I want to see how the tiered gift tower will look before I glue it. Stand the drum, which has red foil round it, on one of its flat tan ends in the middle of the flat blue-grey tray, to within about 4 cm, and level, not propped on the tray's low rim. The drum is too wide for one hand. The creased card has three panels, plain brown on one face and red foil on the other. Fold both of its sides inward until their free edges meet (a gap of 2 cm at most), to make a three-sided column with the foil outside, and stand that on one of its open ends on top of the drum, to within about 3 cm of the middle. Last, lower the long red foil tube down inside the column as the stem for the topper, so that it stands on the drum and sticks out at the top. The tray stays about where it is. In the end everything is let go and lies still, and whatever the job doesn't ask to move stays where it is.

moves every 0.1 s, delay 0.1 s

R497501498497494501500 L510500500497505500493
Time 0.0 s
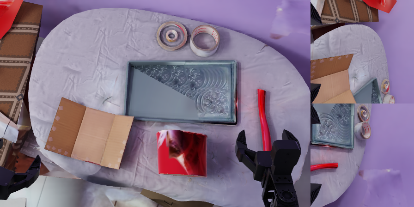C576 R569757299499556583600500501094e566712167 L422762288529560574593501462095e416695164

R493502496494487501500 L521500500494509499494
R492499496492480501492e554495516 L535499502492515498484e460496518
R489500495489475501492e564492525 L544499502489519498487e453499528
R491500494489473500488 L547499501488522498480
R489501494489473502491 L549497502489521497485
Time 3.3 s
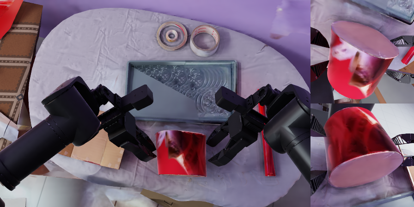C576 R539784284442568455503556583059e595702238 L501783284559569457506444417022e416710252

R495500499 L503499500
R495500499 L503499500
R495499499 L503499500
R495499499 L503499500
R495499499 L503499500
R495499499 L503499500
R495499499 L503499500
R495499499 L502499500
R495499499 L502499500
R495499499 L503499500
R495499499 L503499500
R495499499 L502499500
R495493499502500500500 L503492500502501499500
R495486500504500500500 L503486500504501499500
R495477503510499501500 L504478502510500498500
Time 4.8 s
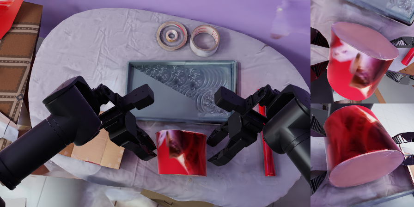C576 R539783285443571458505554584059e598701236 L501781285558571459506446416022e414710251

R495473506515499501500 L503474504514500498500
R494475506517498501500 L503476504516501498500
R494479507518498501500 L503480505517501498500
R494482506518499501500 L503484505518501498500
R495483506518499501500 L503485505518501498500
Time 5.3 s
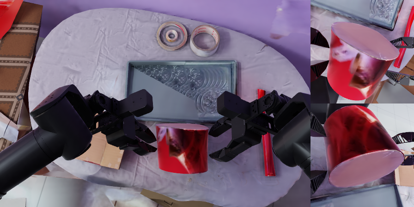C576 R539773290445581481506527596059e607697228 L501772290559578483506474404022e407709245

R495486504515498501500 L503488503514501498500
R495489502511498501500 L503490501510501498500
R495493500506499501500 L503493500505501499500
R495496498 L503496498
R495497498 L503497498
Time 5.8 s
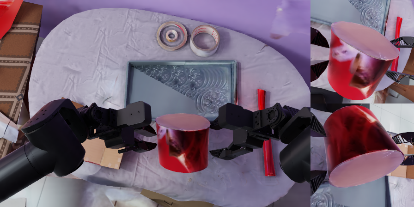C576 R539769292446584494506511599059e611695222 L501769292560580495506489401022e403708241

R495498498 L503497497
R495498498 L503497497
R495498498 L503498498
R495498498 L503498498
R495498498 L503498498
R495498498 L504498498
R496498498 L503498498
R496498498 L503498498
R495498498 L503498498
R495498498 L503498498
R495497504505499501500 L503498504505501499500
R495496510509499501500 L503497510510501499500
R495495515515498500500 L503497515515501498500
R495495520519498500500 L503497519518501498500
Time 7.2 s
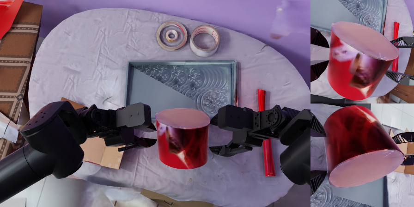C576 R539769297447585506506497600059e612695220 L501768297561579506506503400022e402708240

R494495520520498501500 L502498520519501499500
R495496520520499501500 L502498521520502499500
R494497520519499500500 L502500522520502499500
R493498521519498500500 L501502523519501499500
R493501522519498500500 L501504523519501498500
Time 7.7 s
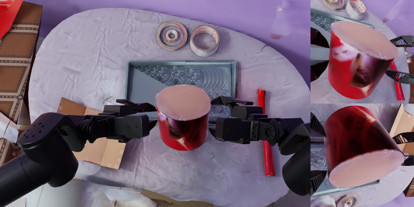C576 R539766310449579534505463593059e613695217 L501767309562572531505536407022e399708236

R494506522519499500500 L502505523520501498500
R494509523519499500500 L501508525520501499500
R495510525519499500500 L503510526519501499500
R495511526519499500500 L503511528519501499500
R496512527519499500500 L503511529519501499500
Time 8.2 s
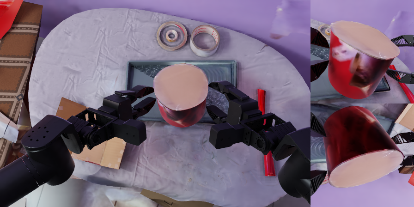C576 R538769326450560563503429570059e608700218 L501771327564551557507571430022e403710236

R496518522513499500500 L503517523513501499500
R497525517507499499500 L504523516507501500500
R498523509 L504521509503501500500
R498519504 L505517503
R498513500 L505510500
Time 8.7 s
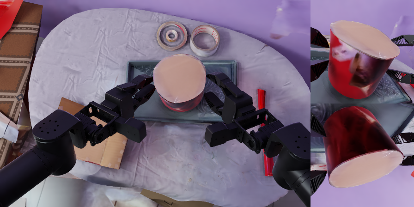C576 R538777334451551570502420560059e601705222 L501780335564543564507579439022e410713240

R497509499 L504506499
R497504499 L504502499
R497501498 L504500499
R497500498 L505498498
R497500499 L505498498
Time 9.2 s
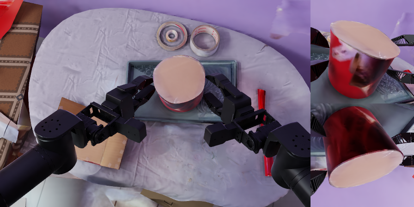C576 R538780334451551570502420560059e600705223 L501782335564543563507579439022e410712240

R497500499 L505498498
R497500498 L505498498
R497500498 L505498498
R498500499 L504498498
R497500499 L504498498
R497500498 L505498498
R497500498 L505498498
R497500498 L504498498
R497500498 L504498498
R500500498 L500498498
R504500498 L496498498
R508496487498499502494 L480483492503503502500
R513492476495500503494 L465467488506505504500
R511490465492501505485 L451471480508507508500
R503487459490501508488 L449479472510509510500
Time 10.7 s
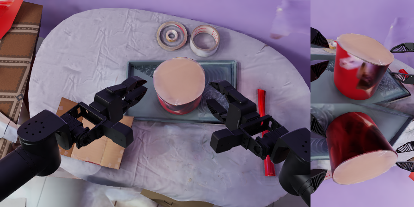C576 R540777327448552567505423564053e604703219 L492773331567541562501583444022e401707238

R490492458486501511480 L447492465511510511500
R482497462483501513485 L446500463511511512500
R475500465482501513478 L445505461511511512500
R474502467482501513485 L445504463511510512500
R468504470483501513482 L445504462511510512500
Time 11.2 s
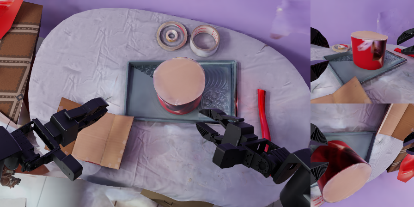C576 R529775306434555551524451584023e607702210 L464769312572540556473591468022e379687230

R466507473483501512488 L445503462512511512500
R462510478485501511489 L444504462512511512500
R461513482487501510494e477519496 L445504462511510512500
R462517484488501508500 L447509462510510512500
R464519488489502507500 L450513462510510512500
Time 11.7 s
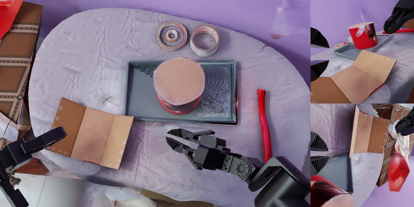C576 R510778296424552540532477592008e600708208 L441769295576541551455589494022e371672227

R463519488489501507500 L458525467509508511500
R462520487488501507500 L466534471508507509500
R471517491491501505493 L478532480505505506500
R478514493493501504493 L483527489503503505500
R492509498496500501500 L490514498503501503500
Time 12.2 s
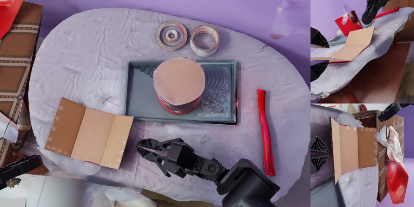C576 R490785291418547532536498593002e587716210 L426782281577545546444582513022e371673224

R500506500 L494505501
R505505502 L496499503
R505505500 L496500502
R504504500 L496500502
R504504500 L496500502
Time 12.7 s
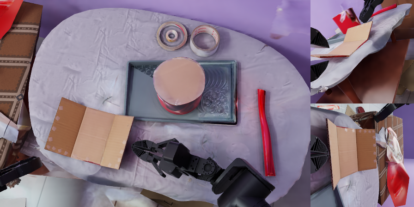C576 R488786290417546531535500594000e585717210 L425784280576545546443581515022e372676223

R504504500 L497499501
R503502500 L497500501
hold
hold
hold
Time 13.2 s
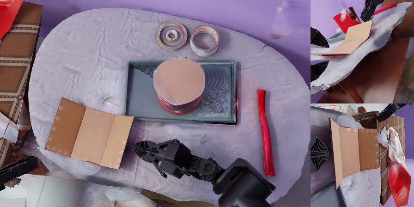C576 R489787290417547531535500594000e585717211 L423784281576545547443580515022e372676223

hold
R499503501 L506503503
R499506501 L511506507
R498511501 L517509512
R497514500 L520512515500500501500
R493512501 L520510515501500504495
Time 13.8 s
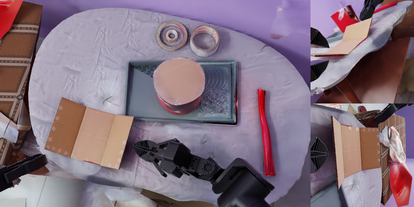C576 R488791291417547531535500594000e583718212 L430788284576546546442580515022e374680223

R491509503 L518507514502499507495
R488505504 L515503509503500507495
R487503504 L512500505502500506500
R489501504 L505500503501500503482
R492502503 L502499500500500500483
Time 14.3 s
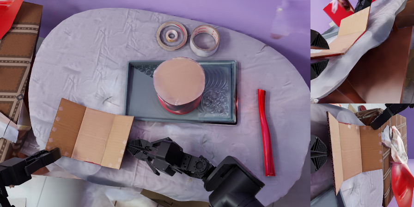C576 R483793293417547531535500594000e578719214 L436790288571552548434573517011e375682223

R496502502 L500501499500500500490
R498501500 L500501500
hold
hold
hold
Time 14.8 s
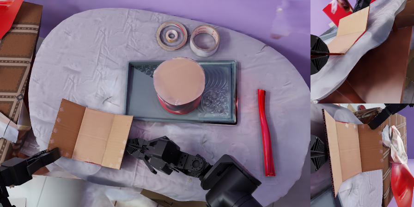C576 R482793293417547531535500594000e576719215 L436790288571552548434573517003e375682223

hold
R497499502
R494497503
R488492504
R484487505
R478484506
R476485506
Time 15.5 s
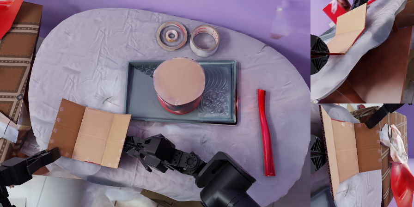C576 R477791295418548531536501593000e574720217 L436790288571552548434573517003e375682223

R475490504
R475493505
R480499504
R486504503
R492504502e497498511
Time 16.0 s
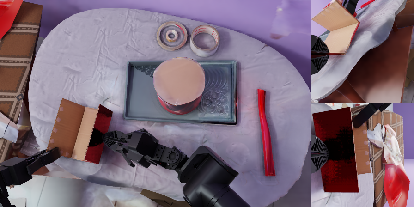C576 R467789297418548531536500593000e568720220 L436790288570552548434573517003e375682223

R493500500e500497510
R493497498
R494497498 L501500498
R494496498 L501500498
R494496498 L501500498
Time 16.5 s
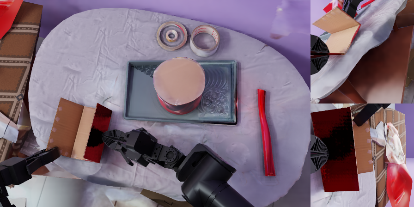C576 R467790298418548532536500593000e568720222 L436790288570552548434573517003e375682223

R494496498 L501500498
R494496497 L502500498
R495497497 L502500498
R496497498 L502500498
R496497498 L502500498
R496498497 L502500498
R496498497 L502500498
R496498497 L502500498
R496498497 L502500498
R496498497 L502500498
R496498497 L502500498
R496498497 L502500498
R496498497 L502500498
R497497497499500498500 L502500498
R497497497498500495500 L502500498
R498495497497499491500 L502500498
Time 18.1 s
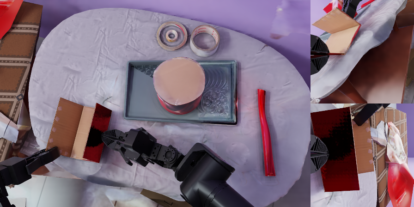C576 R467790298420552531537500593000e568719223 L436790288570552548434573517003e375682223

R499495498496499488500 L502500498
R500493502496500487500
R500494504497500487500e497494520
R499494503498500489500e496494520
R500496503498499491500
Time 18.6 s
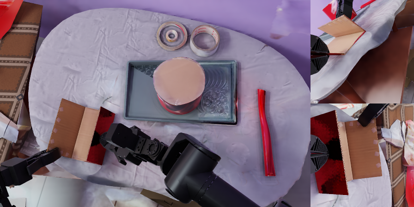C576 R466789297434571525536501593000e567718228 L436790288571552548434573518003e375682223

R500498502499500496500
R500497503
R502499502
R502500501
R503500501
R503500502
R502500502
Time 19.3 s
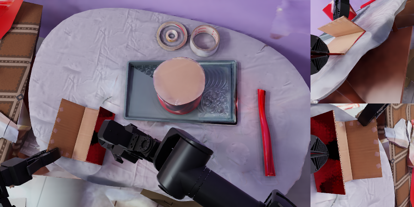C576 R466789297436573524536500593000e566717231 L436790288571552548434573517003e375682223

hold
hold
hold
R509494499 L500500500500500500514
R516488497 L500500500500500500507
R531475499502501503500 L500500500503496499505
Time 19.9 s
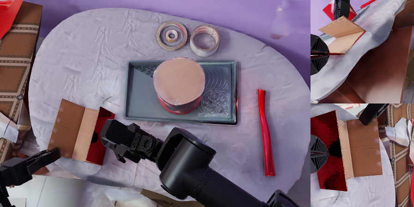C576 R470787297437574525536500593000e572716228 L436790288571552548434573517010e375683222

R542463501503503507500 L501501499507492499500
R553458506504506509500 L503503495507491498500
R553454507506506511500 L502503495507492498500
R556455510506507511500 L500501497505495499500
R557457511505507510500
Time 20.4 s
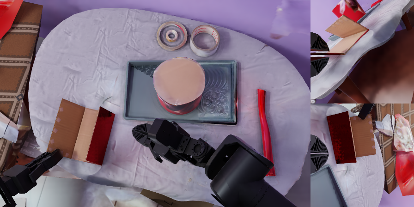C576 R496766299429560536545499589000e594710216 L437791286565544562434573517010e377686218

R558461515505506509500 L500499501500500500490
R559464517505506509500 L501499502500500500490
R561468521505506509500 L501499502500500500495
R562471523505506508500
R566478528504506507500
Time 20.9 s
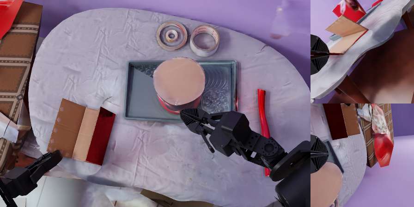C576 R525747308424543549554499584000e611699205 L437791287565544562434573517003e377687217

R566480529504506507500e510489491
R555485524503506505500e505494493
R543488518502505504500
R523494509
R510501504
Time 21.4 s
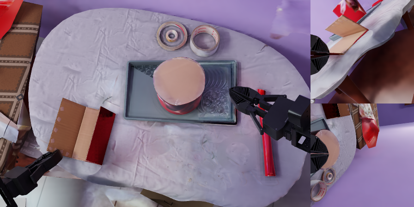C576 R549738317425534557560500580000e615694202 L437791287565544562434573517003e377687217

R501503500
R500502500
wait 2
L503491502493497501497
L507481503486495502497
L515467506478491502497
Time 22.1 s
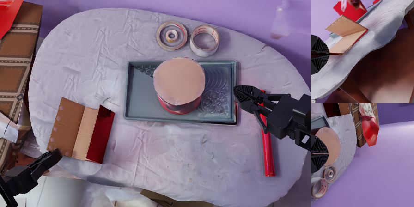C576 R549739317425534557560500580000e615694202 L437789288561550561432573509003e375682219

L521461507471488501497
L524459511470487499497
L523461515471486498498
L520465520473485497498
L517467525474484496498
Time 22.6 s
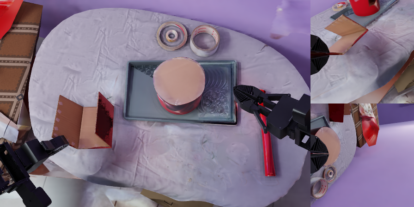C576 R549739317425534557560500580000e615694202 L445772292546579540435561454003e369664230

L513468530475482493498
L510468534476481491498
L505465538477481490498
L503461539477480489498
L504451540479482488498
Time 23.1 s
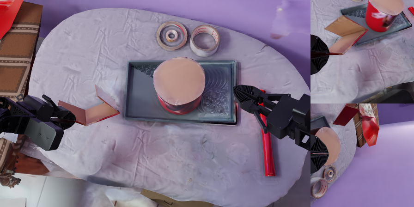C576 R549739317425534557560500580000e615694202 L450755307549587510467529410003e373673235

L508442539481485487497
L515439539484487487498
L522441537485487487498
L543459527490491490498
L559476520495495494498
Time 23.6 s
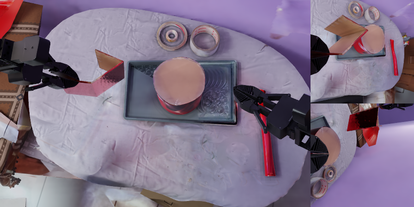C576 R549739317425534557560500580000e615694202 L458730321564577498492504400003e382683245

L571492507497499497498
L571497504
L571500502500500500497
L571501502
L571501501
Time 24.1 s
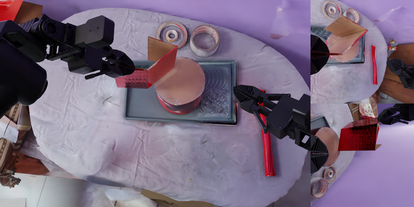C576 R549739317425534557560500580000e615694202 L496727325567575498496501400003e403694262

L570502502500499500498
L557501502
L545501500
L522502502
L508502499
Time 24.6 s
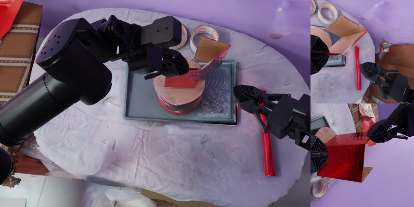C576 R549739317425534557560500580000e615694202 L520727325567574499497501400003e421697271

hold
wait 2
R497501509500499500500
R494503518
R490504531500498500500
R487505538500497500500
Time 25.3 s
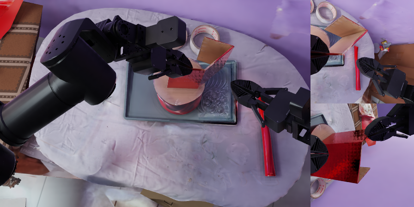C576 R547740324424534555558500581000e611698209 L521727325567575498497501400003e423698271

R485502538500496500500
R485501533500494499500
R483500528500491499500
R480499525500489500500
R477499519500489500500
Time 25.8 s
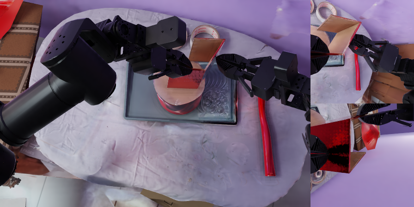C576 R539741338418534545548500588000e602702226 L521727325567575499497501400003e423698271

R475500514500490500500
R473500508500490500500
R473500504500490500500
R481499501500492500500
R487500499500495500500
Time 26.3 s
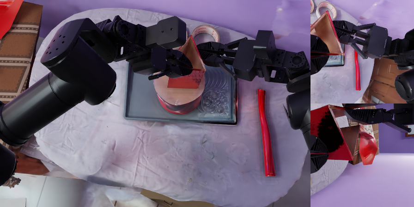C576 R525741343410534528530500595000e593702241 L521727325567575499497501400003e423698271

R493501499500497500500
R494501499
R498500500
hold
hold
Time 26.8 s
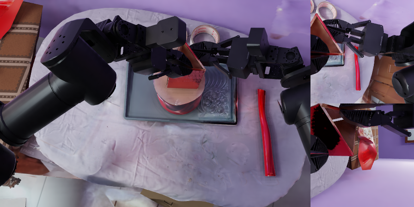C576 R522741342409534524526500597000e591701243 L521727325567575499497501400003e423698271

hold
R510500500
R520500501
R537504499498504498514 L500502500
R547508496495508496507 L500505500
R548516487491516493510 L500507499
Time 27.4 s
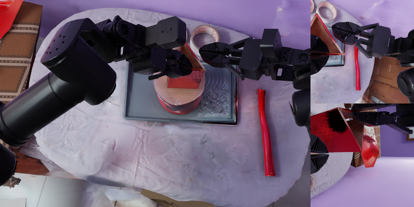C576 R533742342411537527530502596004e595700240 L521728325567575498497501400003e423698271

R543521480488522491506 L499507499
R538524473487523490514 L499504499
R536523474488523489511
R534525474487522489516
R532526475487522490512
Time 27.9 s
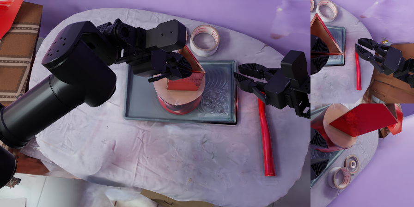C576 R558757331439562550570513570022e609699220 L521730325567575498497500400003e422699270

R529528475487523490516e496510476
R527530475487524490511e487517481
R523530477488524491516
R524531478487523490512
R520532487487523491513
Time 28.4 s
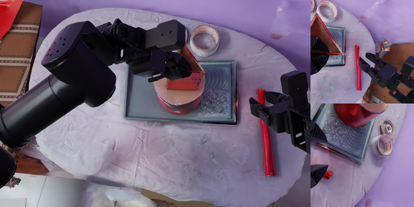C576 R574774318477583550595509529044e603705213 L521730325567575498497501400003e422699270

R517531496488523491508
R511526505491518493505
R506519511493514496500
R504510508496508498500
R501503503
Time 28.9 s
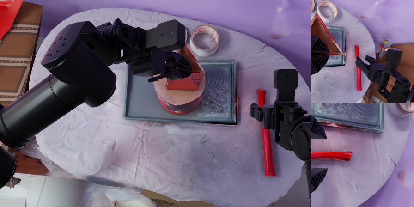C576 R579785319499591541600500500052e588714219 L521730325567575498497501400003e422699270

R502500500
hold
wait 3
R501512504500500500495 L500500500500500500514
R502523509500501500495 L500500500500500500508
R502529510500501500491 L500500500500500500506
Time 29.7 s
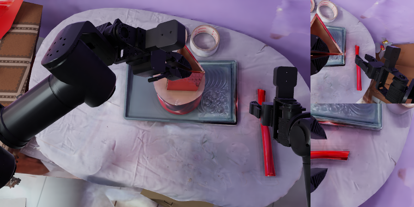C576 R580788320500591541600500499050e587714222 L521730325567575498497501400007e422698270

R501528511500502500494
R499517505499501500463 L498494500
R498506501499500500465 L496489500
R500500501500500500474 L488481502500498498500
R499500500500500500491 L481476504500497496500
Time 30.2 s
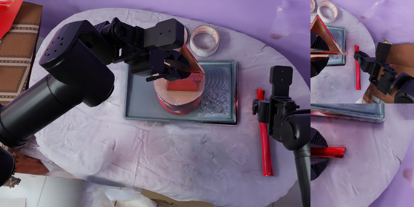C576 R580796324501591540600500497019e585713225 L520727325567574499497501400011e420699269

R499500499500500500491 L464484508501492491500
R499500499500500500491 L452493511502487487500
L444501512501485485500
L445499511501485484500
L453501510500487487500
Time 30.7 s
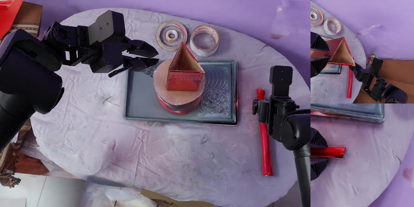C576 R580796324501591540600500497019e585713225 L500721331579559513515502401011e408704256

L463501508500490490500
L481501504500495495500
L493502501
hold
hold
